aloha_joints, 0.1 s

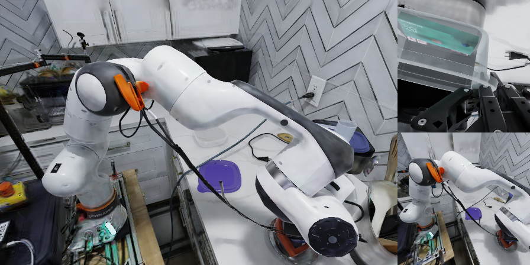R joints -26 26 -23 -100 74 102 -134, 605 -325 116, 65 56 -52, -72 67 -17, 8. Camera 139 -568 602, 35 74 -57, 90 -44 -2
[-0.458, 0.455, -0.407, -1.739, 1.297, 1.775, -2.344, 0.09]

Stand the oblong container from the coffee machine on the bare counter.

[-0.455, 0.446, -0.412, -1.737, 1.276, 1.766, -2.334, 0.00]
